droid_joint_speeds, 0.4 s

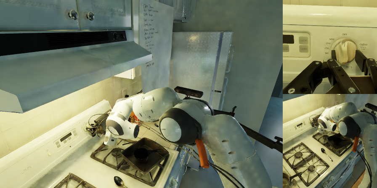R joints -24 38 10 -88 142 156 23, 836 -214 195, 97 1 -24, 2 -100 4, 40. Camera 175 351 763, 43 -81 -39, -88 -47 0

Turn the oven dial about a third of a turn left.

[0.01, 0.06, 0.00, 0.08, -0.02, 0.03, 0.03, 0.55]
